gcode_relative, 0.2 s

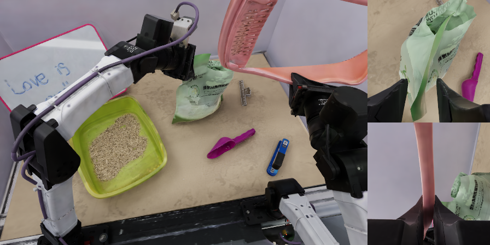R 221 -337 364, 91 -39 -13, -15 -1 -99, 9. L 394 -92 272, 54 -64 -54, -70 -71 14, 40. Camera -124 1 749, 56 -9 -82, -16 -99 0

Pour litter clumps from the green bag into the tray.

T1 G91 G1 X0.0 Y0.0 Z0.0 A0.0 B0.0 C0.0 S0.0
T2 G91 G1 X0.0 Y0.0 Z0.0 A0.2 B0.1 C0.0 S0.0
